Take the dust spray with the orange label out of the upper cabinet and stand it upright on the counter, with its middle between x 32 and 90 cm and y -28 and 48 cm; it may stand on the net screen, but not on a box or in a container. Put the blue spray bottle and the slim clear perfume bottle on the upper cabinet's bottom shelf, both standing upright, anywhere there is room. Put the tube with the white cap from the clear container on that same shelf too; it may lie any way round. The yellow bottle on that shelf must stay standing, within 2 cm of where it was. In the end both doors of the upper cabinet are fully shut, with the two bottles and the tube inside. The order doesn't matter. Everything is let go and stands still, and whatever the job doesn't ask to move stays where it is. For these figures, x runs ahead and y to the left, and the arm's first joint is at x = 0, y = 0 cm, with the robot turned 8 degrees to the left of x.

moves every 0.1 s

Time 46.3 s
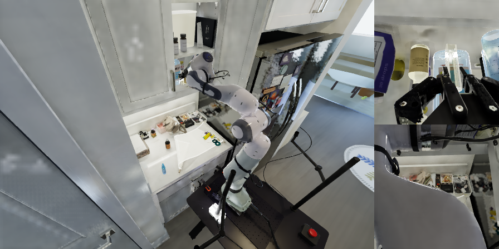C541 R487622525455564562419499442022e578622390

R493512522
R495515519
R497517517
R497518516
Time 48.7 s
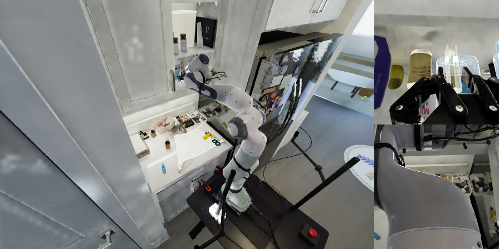C541 R485628531456566561419500442038e575623396

hold
hold
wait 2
R508499487
R517497475
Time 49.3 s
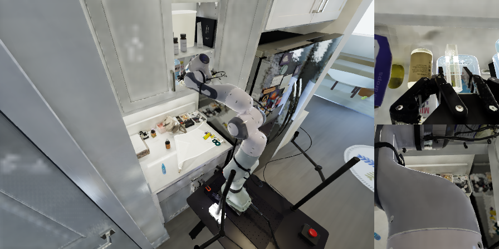C541 R485628531456566561419500442038e575623396

R525495463
R526497462
R530499456
R532503453
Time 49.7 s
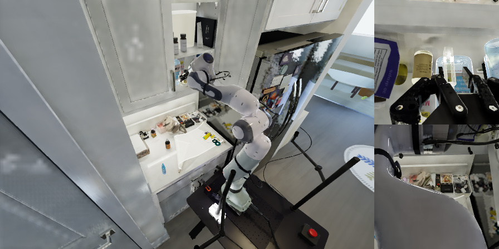C541 R491624523456566561419500442038e580622388

R534506450499499500500
R529507458
R523518457499495499531
R517529457498492498531
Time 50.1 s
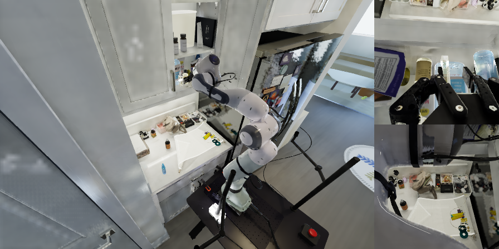C541 R497625512456566560420501440045e587621378

R513538455498489497529
R510532463498491498519
R504535467498489497510
R499539470498487497500
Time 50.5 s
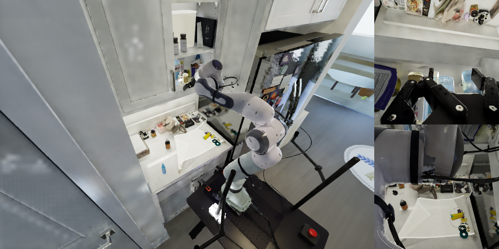C541 R499632505453569555426503433069e591622372

R494546471497485496500
R495538477498488497500
R495538478498488497500
R494539477498487497500
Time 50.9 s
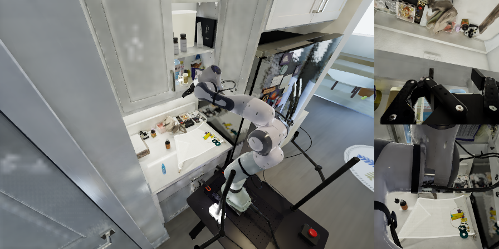C541 R495644498450574546437505423069e594622372

R492544474498485496500
R495535478498488498500
R495536477498488497500
R494537477498486497500
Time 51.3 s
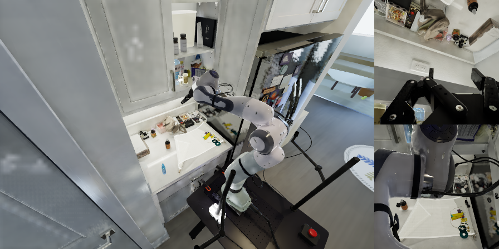C541 R492655494449577537448507415069e595622373

R493543474498484496500
R495534479498488498500
R495535479497488498500
R493537478497487497500
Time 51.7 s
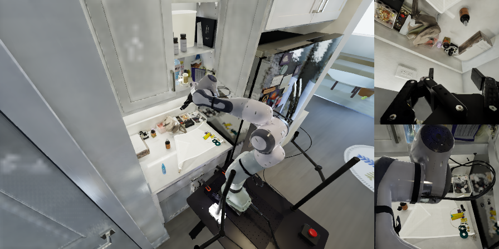C541 R490664488448580529461507408069e596622374

R491543475497485497500
R492536480498488498500
R492538480498488498500
R491539479498487498500
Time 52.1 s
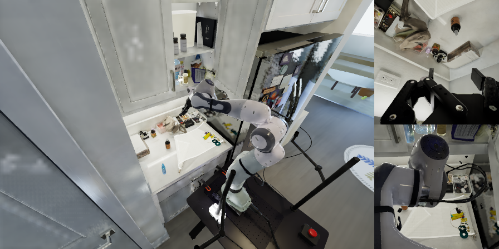C541 R487675482448583520474507404069e596622376

R490543476497486498500
R492536480498489498500
R492537479498488499500
R491538477498487499500
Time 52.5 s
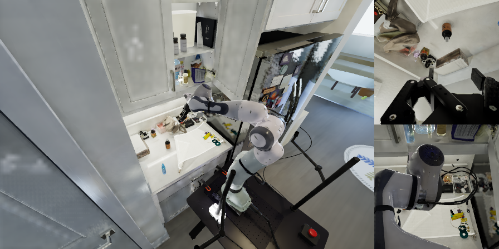C541 R483685477448585511488506401069e595622379

R490542473497486499500
R492536478498489499500
R492536477498489500500
R491537475498488501500
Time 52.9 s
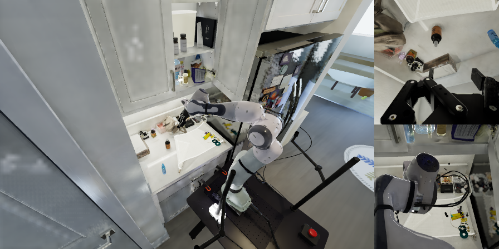C541 R480695470449586502501503400069e593622381

R490540472498486501500
R493534478498489501500
R492535477499489501500
R491536476499489502500
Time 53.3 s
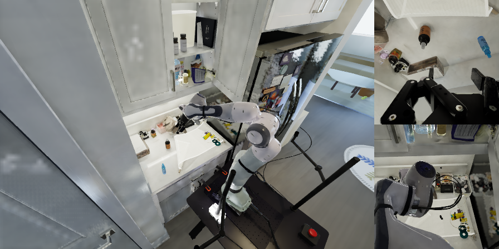C541 R477704463450586493515501401069e591622384

R490540471498488503500
R493534477499491503500
R493534477499490503500
R492535475500490504500
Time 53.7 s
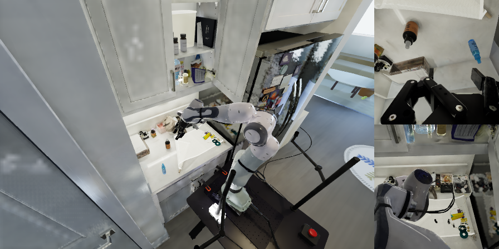C541 R474713454450585483529498404069e589621386

R490538471499488504500
R493533477500491503500
R493534477500491504500
R493534475500491505500
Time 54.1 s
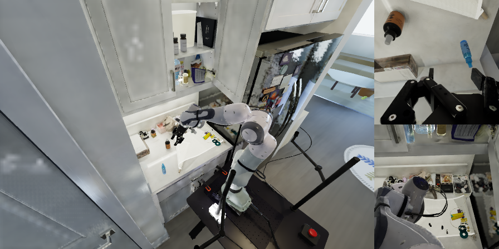C541 R470721446449582475541497409069e585621388

R492537471499489505500
R495533476500492504500
R495534476500491503500
R494535474500491504500
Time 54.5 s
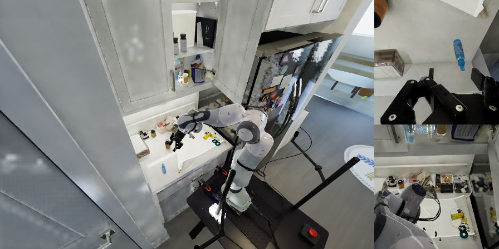C541 R467729438449579467552498415069e580622390

R494537471499490504500
R496533476499491503500
R498531479499492502500
R499527481499493502500
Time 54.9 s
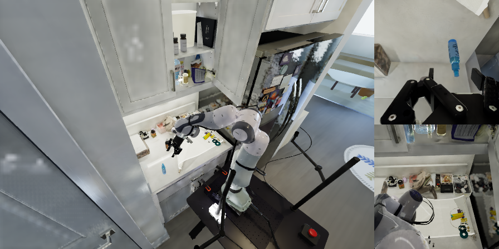C541 R464737431450577461560499420069e574622392

R500523482499494502500
R500520484499495501500
R501517487499496501500
R501514489499497501500
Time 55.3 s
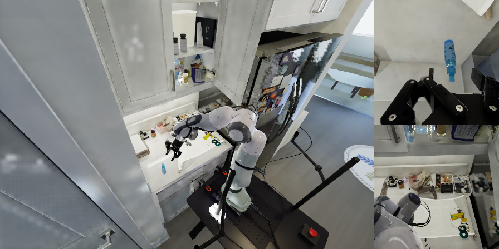C541 R463742426451576457566500424069e570623393

R501512491499498501500
R501511492499498500500
R501511492499498500500
R500511492499498500500
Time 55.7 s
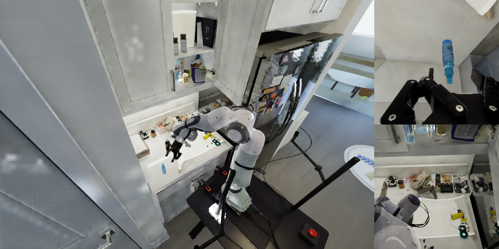C541 R462744423451575455568500427069e568624393

R501510493
R501509495
R502507497
R503505497
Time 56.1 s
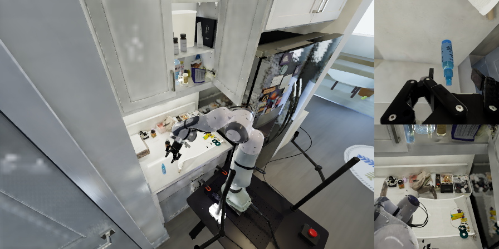C541 R462745422452574454569501428069e566624393

R503505498
R503504498
R503504498
R503504498
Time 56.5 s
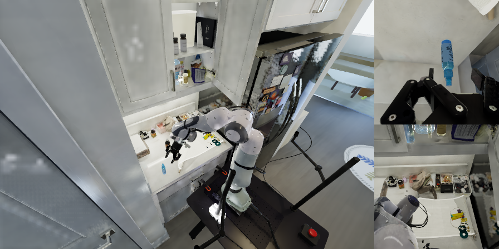C541 R462746422452574454569500428069e566624393

R504503499
R503502500
R503501501
R502500501
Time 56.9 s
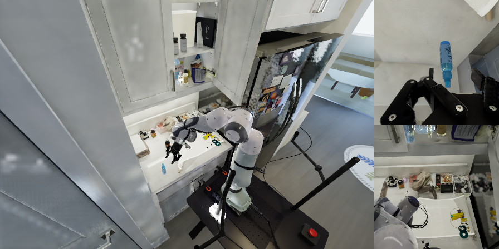C541 R463747422452574453569499428069e566624393

hold
hold
hold
hold
R493510494500500500486
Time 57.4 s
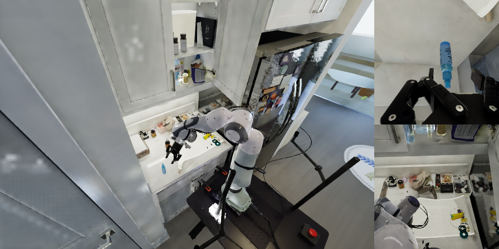C541 R462747422452574454569499427068e565624393

R486522488500500500486
R485526487500500500488
R481536485
R477541485
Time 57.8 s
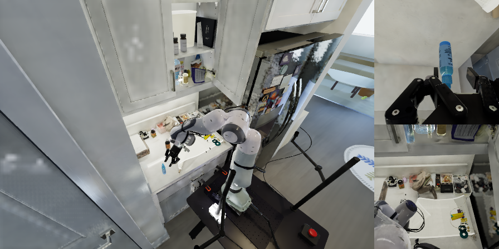C541 R460751418451574454568499427054e562625393

R479534489
R478531491
R477528493
R481520496
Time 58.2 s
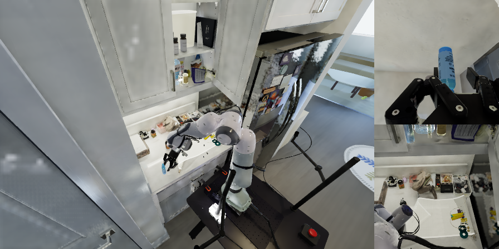C541 R456761413451574454568499427054e554628394

R485513499
R489508502
R491504503
R492503502
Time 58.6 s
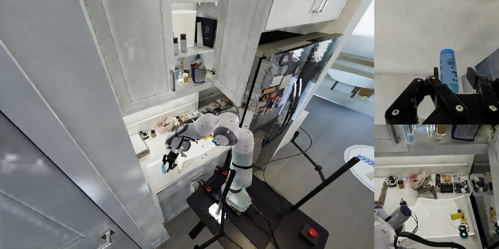C541 R454763413452574454568499427054e551629394

R492503502
R493503502501499500460
R495504502500499500460
R498503502500499500460
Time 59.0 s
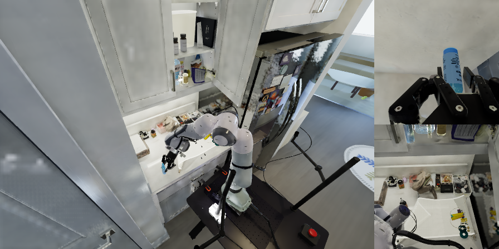C541 R452763413452575454569500427043e550630394

R500502502500500500460
R501500501500500500467
R502499499500500500471
R502499499500500500471
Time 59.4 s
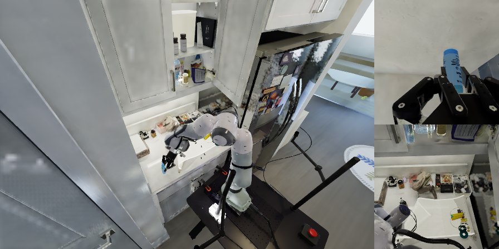C541 R452763413452575454569500427030e549630394

R502499499500500500471
R502499499
R502499499
R502499499
R502499499
R504485500
R505470502
R507456504
R510445504
R510454502
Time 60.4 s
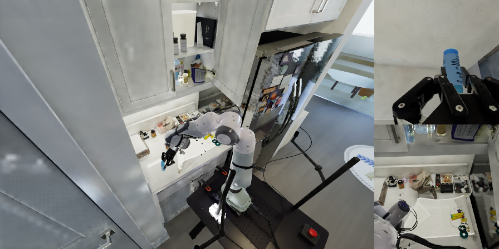C541 R451757415452575455569502428030e553628394

R511468498
R511483495497500498490
R511493495497500498490
R509497495497499497490
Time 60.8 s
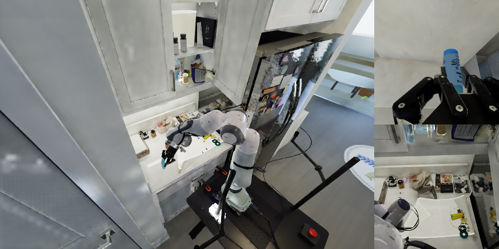C541 R453750415451575455569502427030e560626393

R506496497498499498490
R503495498
R500495498
R500496498
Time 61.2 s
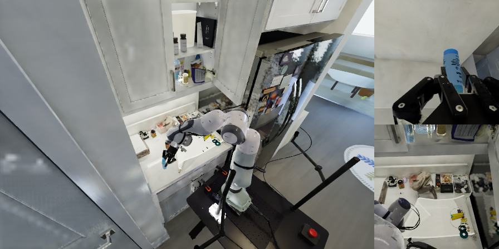C541 R454749415452575454569500428030e560625393

R500499499
R500500499
hold
hold
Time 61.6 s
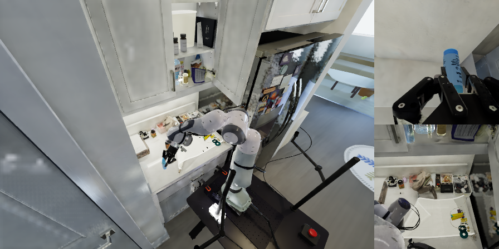C541 R454749415452575454569500428030e561625392

hold
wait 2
R500482517500507500490
R501463532500514500490
R503445546500519501490
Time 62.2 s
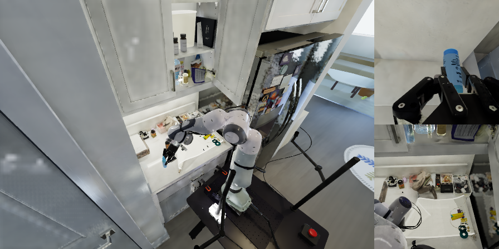C541 R455745419450575456564498424030e564624392

R505433553501522502490
R509430555501523502490
R512432554501523501490
R515435553501523501490
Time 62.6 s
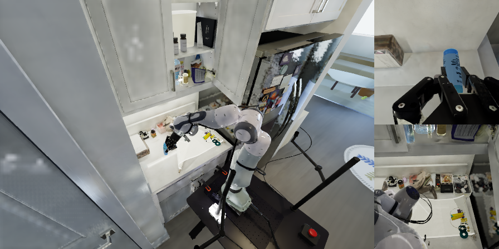C541 R457727433442574466549498413030e576622391

R517438553501523500490
R519439553502522500490
R521440554502522500490
R522440554502522501490
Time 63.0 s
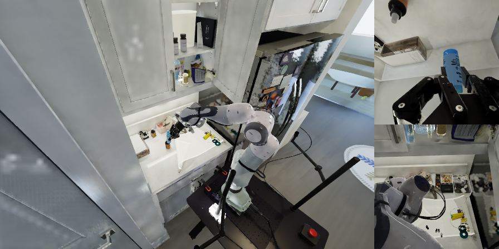C541 R463709448437575480529498404030e589621387

R523440554501521501490
R525441554501521501490
R526442553501520500490
R528443551501520500490
